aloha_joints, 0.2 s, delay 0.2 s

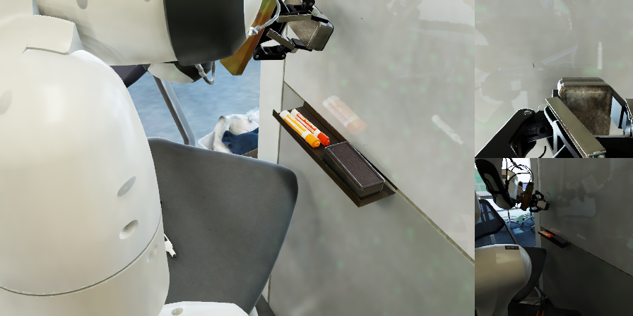R joints 32 2 -16 -123 -82 121 32, 642 -3 351, 58 -71 -39, -19 35 -92, 51. Camera -151 -167 765, 70 27 -66, 36 -93 0
[0.564, 0.027, -0.279, -2.151, -1.439, 2.113, 0.567, 0.58]

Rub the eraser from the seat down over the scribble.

[0.508, -0.126, -0.360, -2.289, -1.089, 2.294, 0.331, 0.12]
